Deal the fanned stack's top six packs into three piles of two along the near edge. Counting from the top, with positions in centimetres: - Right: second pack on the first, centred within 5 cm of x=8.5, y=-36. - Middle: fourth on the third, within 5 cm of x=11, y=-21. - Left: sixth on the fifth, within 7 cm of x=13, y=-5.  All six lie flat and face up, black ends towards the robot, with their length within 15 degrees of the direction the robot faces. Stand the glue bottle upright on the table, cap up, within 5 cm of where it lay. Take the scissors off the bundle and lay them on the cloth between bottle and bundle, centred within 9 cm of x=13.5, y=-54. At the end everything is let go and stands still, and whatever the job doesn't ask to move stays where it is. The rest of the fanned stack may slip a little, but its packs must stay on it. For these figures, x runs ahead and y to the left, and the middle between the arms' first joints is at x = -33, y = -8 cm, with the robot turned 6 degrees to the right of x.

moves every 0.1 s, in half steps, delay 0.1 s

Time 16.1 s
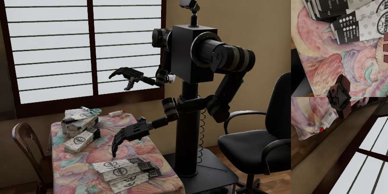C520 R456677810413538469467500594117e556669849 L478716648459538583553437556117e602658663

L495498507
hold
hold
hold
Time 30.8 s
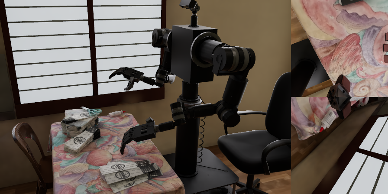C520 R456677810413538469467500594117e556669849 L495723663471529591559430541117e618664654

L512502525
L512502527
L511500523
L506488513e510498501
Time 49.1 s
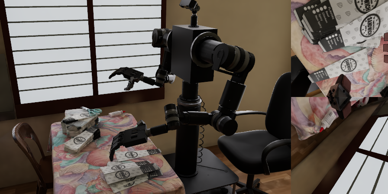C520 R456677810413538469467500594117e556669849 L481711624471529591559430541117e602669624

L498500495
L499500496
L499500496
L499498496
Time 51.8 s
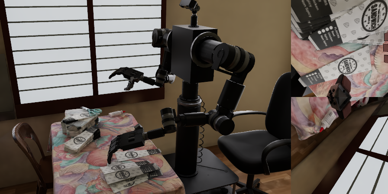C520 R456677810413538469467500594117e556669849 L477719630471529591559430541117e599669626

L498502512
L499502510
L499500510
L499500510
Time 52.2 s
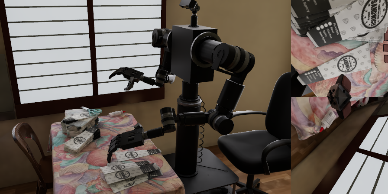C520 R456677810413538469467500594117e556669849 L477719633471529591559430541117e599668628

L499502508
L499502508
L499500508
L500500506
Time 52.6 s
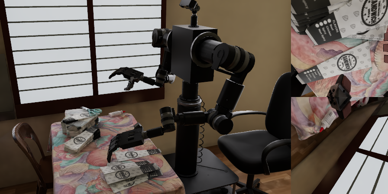C520 R456677810413538469467500594117e556669849 L476719634471529591559430541117e599668629

L499502504
L499502504
L500500506
L500500506
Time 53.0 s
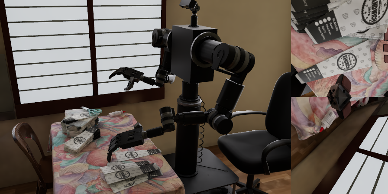C520 R456677810413538469467500594117e556669849 L476720635471529591559430541117e599668630

L498500506
L499500504
L499500504
L498500506
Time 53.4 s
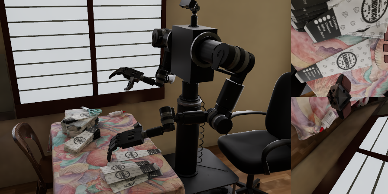C520 R456677810413538469467500594117e556669849 L476720636471529591559430541117e598668631

L500500506
L500500506
hold
hold
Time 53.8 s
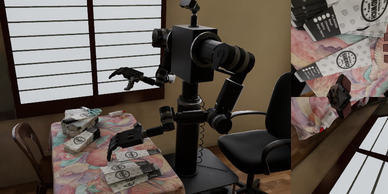C520 R456677810413538469467500594117e556669849 L476720637471529591559430541117e598668632

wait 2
L500490494
L503480486
L502486488
L503496484
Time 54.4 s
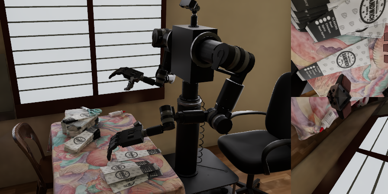C520 R456677810413538469467500594117e556669849 L476717635471529591559430541117e598668631

L506498477
L507498473
L507496473
L508496471
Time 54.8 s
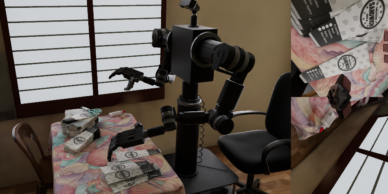C520 R456677810413538469467500594117e556669849 L478716630471529591559430541117e599668627

L508498471
L507498473
L505498480
L504506482
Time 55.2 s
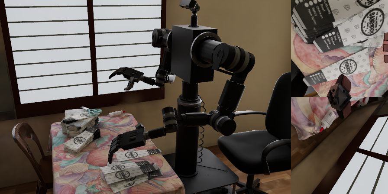C520 R456677810413538469467500594117e556669849 L479716625471529591559430541117e600669624

L503512480
L502512488
L501512496
L499508502
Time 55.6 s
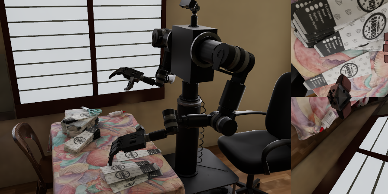C520 R456677810413538469467500594117e556669849 L479718623471529591559430541117e601669621

hold
L496500511
L493502521
L494502523
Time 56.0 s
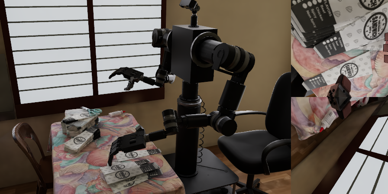C520 R456677810413538469467500594117e556669849 L479719624471529591559430541117e601669622

L495500520
L498500512
L498502512
L497502514
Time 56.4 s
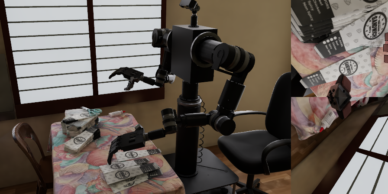C520 R456677810413538469467500594117e556669849 L478719628471529591559430541117e600669625

L497502516
L497502514
L498500512
L499500510
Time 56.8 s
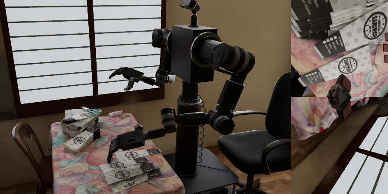C520 R456677810413538469467500594117e556669849 L477719631471529591559430541117e599669627

L499502510
L497502509
L497500508
L500500506
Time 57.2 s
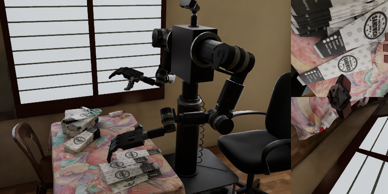C520 R456677810413538469467500594117e556669849 L477720633471529591559430541117e599668629

L500500506
L498500506
L498500506
L498500506
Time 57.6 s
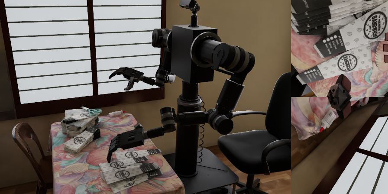C520 R456677810413538469467500594117e556669849 L477720634471529591559430541117e599668630

L498500506
L501500504
L501500504
L498502506
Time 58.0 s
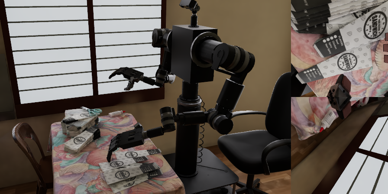C520 R456677810413538469467500594117e556669849 L477720635471529591559430541117e599668630

L498502506
L499500504
L499500504
L498500506
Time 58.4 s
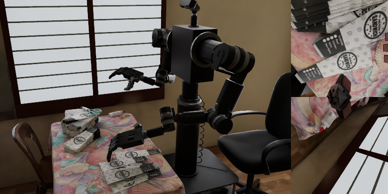C520 R456677810413538469467500594117e556669849 L476720636471529591559430541117e599668631

hold
hold
hold
hold
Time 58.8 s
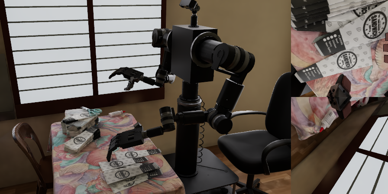C520 R456677810413538469467500594117e556669849 L476720636471529591559430541117e599668632

L501504511
L498506523
L498506523
L503506522
L509506524
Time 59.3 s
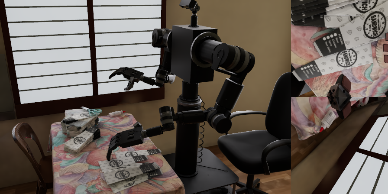C520 R456677810413538469467500594117e556669849 L476721641471529591559431541117e599668635

L510506525
L508504520
L512502519
L519502519
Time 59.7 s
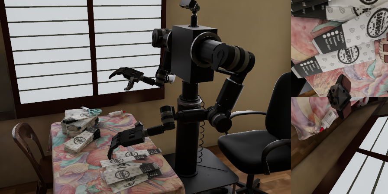C520 R456677810413538469467500594117e556669849 L478722645471529591559430541117e601667638

L521502520
L521502520
L518502521
L520502522
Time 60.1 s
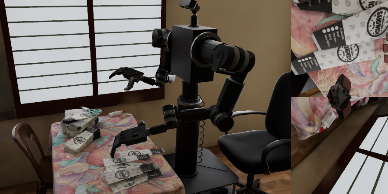C520 R456677810413538469467500594117e556669849 L482722649471529591559430541117e605667641

L516500516
L516502514
L518502517
L520502522
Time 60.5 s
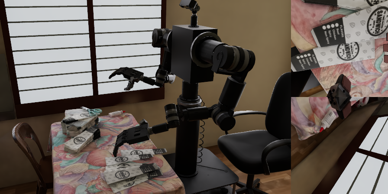C520 R456677810413538469467500594117e556669849 L485722653471529591559430541117e608667644

L520502522
L521502520
L521502520
L516502516
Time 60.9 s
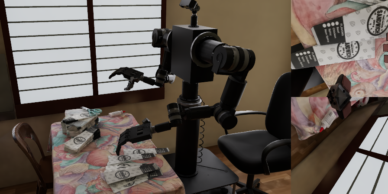C520 R456677810413538469467500594117e556669849 L489722657471529591559430541117e612666648

L516502516
L519500519e522500503
L521500520e524500504
L521504518
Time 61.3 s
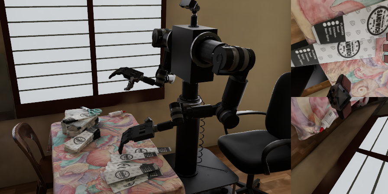C520 R456677810413538469467500594117e556669849 L493722661471529591559430541117e616666650

L520502522
L520502522
L514502513
L507488505
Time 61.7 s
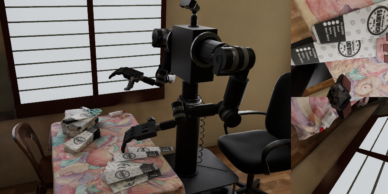C520 R456677810413538469467500594117e556669849 L497723665471529591559430541117e620665652

L502476501
L500474500
L500474500
L502476494502498501488
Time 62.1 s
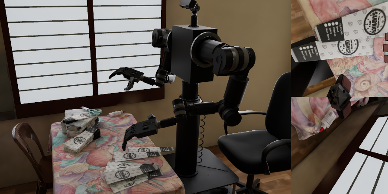C520 R456677810413538469467500594117e556669849 L497717665471529591559430541117e621663655

L504476489502498501488
L505478487
L503486491
L503486491498500499512
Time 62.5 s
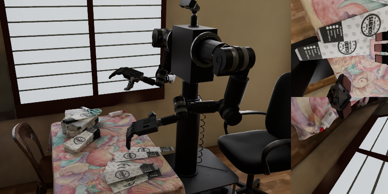C520 R456677810413538469467500594117e556669849 L498713663470529591559430541106e621663656

L505480487498500499512
L503478484
L503488491
hold
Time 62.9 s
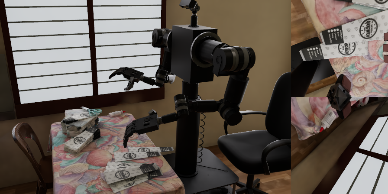C520 R456677810413538469467500594117e556669849 L499709660470529591558430542117e621663656

hold
hold
L489504494
L479506488500498500500
L475506485499496502500
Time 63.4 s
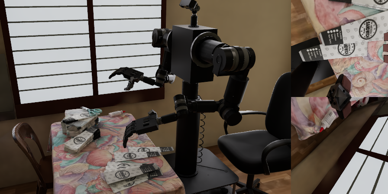C520 R456677810413538469467500594117e556669849 L497710659470529591558430542117e620663655

L477506486
L477506486499496502500
L481504489
L482504492
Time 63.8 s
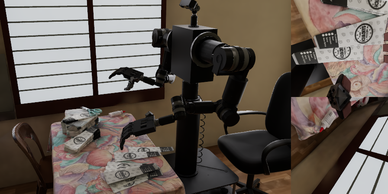C520 R456677810413538469467500594117e556669849 L493711657467529590558431544117e616664654

L477506486498498499500
L475506485497496501500
L477504488
L477506486499496502500
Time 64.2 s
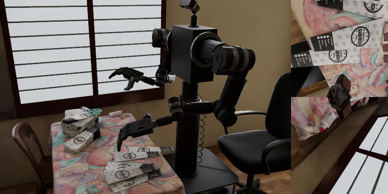C520 R456677810413538469467500594117e556669849 L488713654466530589557432545117e613664654

L481506487
L482506490
L477504488500498500500
L475504485497496501500
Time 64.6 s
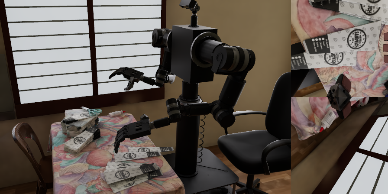C520 R456677810413538469467500594117e556669849 L483714651463530588557432547117e608664652

L475506487
L477506488500496500500
L481504487
L484506492499498502500
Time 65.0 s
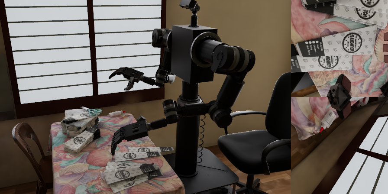C520 R456677810413538469467500594117e556669849 L479716648461531587556433549117e604664651

L486508491
L491514495
L495516496
L498522499e497500497
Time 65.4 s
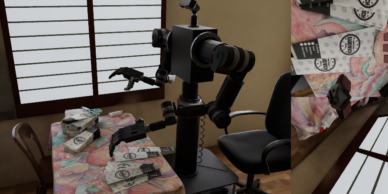C520 R456677810413538469467500594117e556669849 L477718647460531586556433549117e603665649

L500526500e499502496
L500522500
L506516502
L511512504
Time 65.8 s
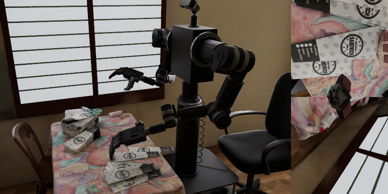C520 R456677810413538469467500594117e556669849 L477722647460531586556434549117e603665648

L514508507
L516504508
L516502508
L513500505
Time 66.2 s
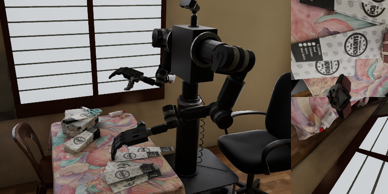C520 R456677810413538469467500594117e556669849 L480724649460531586556434550117e606665648

L513500506
L511500506
L511500506
L509500503
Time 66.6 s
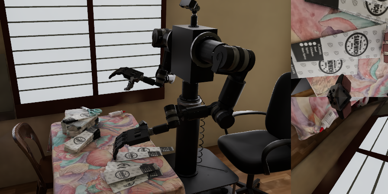C520 R456677810413538469467500594117e556669849 L482724650460531586556434550117e608665649

L508502503
L508502503
L508500503
L507500505
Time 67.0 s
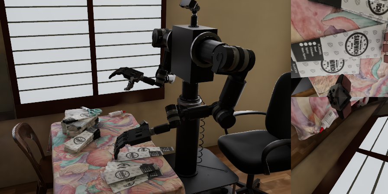C520 R456677810413538469467500594117e556669849 L484724650460531586556434550117e610665650

L505500504
L506500502
L506500502
L504500501
